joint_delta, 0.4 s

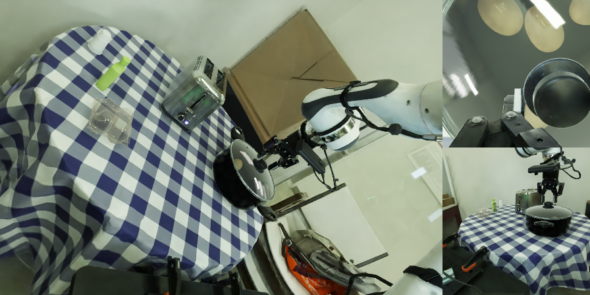R joints 6 25 -31 -115 18 137 -22, 557 -234 157, 0 1 -100, 22 98 1, 63. Camera 6 495 508, 63 -63 -45, -14 -67 73

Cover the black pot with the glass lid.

R520450478499458456528509
